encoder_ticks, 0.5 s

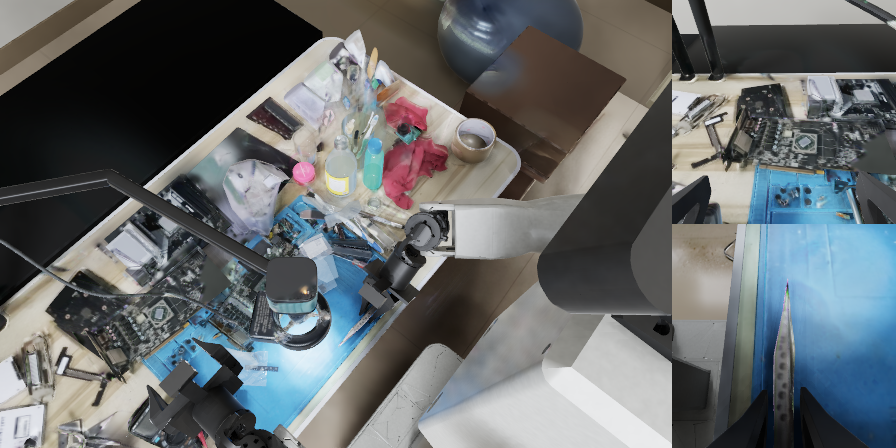R joints 11 -38 32 113 11 -20 55, 305 -44 14, 0 71 -71, 100 0 0, 20. L joints -30 4 3 -126 5 25 -1, 454 249 166, 95 1 -32, 1 -100 -1, 89. Camera 186 186 941, 28 -32 -90, -75 -66 0
2173,1610,2408,3330,2178,1826,2670,20,1708,2095,2078,613,2101,2334,2039,89

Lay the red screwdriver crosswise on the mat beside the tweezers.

2251,1611,2326,3417,2143,1717,2596,29,1708,2095,2078,613,2101,2334,2039,89
